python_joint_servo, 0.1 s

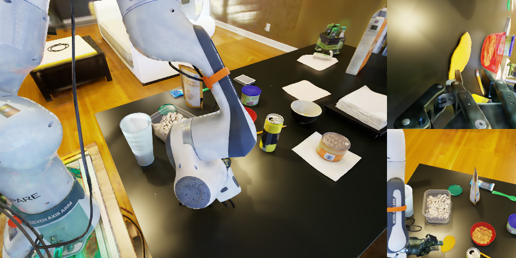R joints 36 39 -53 -149 124 102 -65, 482 -37 46, 67 52 -54, 42 34 84, 34. Camera 155 -401 568, 38 65 -66, 85 -52 -3
arm.servo_j([0.629, 0.675, -0.933, -2.595, 2.157, 1.777, -1.142])
arm.gripper.move(0.034)

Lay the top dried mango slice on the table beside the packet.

arm.servo_j([0.738, 0.518, -1.124, -2.673, 2.006, 1.831, -1.110])
arm.gripper.move(0.050)
